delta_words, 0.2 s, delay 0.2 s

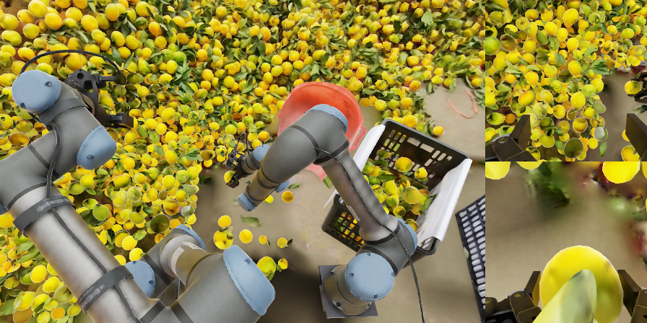R -57 1196 687, -48 87 15, 30 0 96, 71. L -363 631 525, 1 88 47, 100 -2 3, 87. Camera 1239, 0 84 55, 100 0 0

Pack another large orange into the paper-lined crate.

R right 67 up 82 near 20 tipnear 3 cw 7 tipright 3 close 1
